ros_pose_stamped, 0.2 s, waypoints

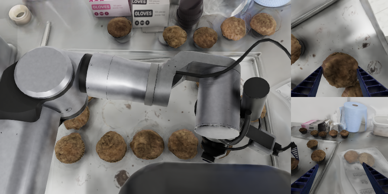R 237 -421 165, 89 35 -29, 36 -93 -4, 103. L 233 -161 52, -15 -31 -94, -90 43 0, 73. Camera 136 27 698, 32 1 -95, 3 -100 0
right_pose: {position: {x: 0.2368, y: -0.4213, z: 0.1651}, orientation: {x: -0.791, y: -0.134, z: -0.583, w: 0.124}}
right_gripper: {position: 0.1034}
left_pose: {position: {x: 0.2331, y: -0.1614, z: 0.0521}, orientation: {x: 0.526, y: -0.833, z: 0.092, w: 0.146}}
left_gripper: {position: 0.0732}

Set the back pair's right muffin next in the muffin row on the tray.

left_pose: {position: {x: 0.2327, y: -0.1612, z: 0.0426}, orientation: {x: 0.525, y: -0.833, z: 0.092, w: 0.146}}
left_gripper: {position: 0.0719}
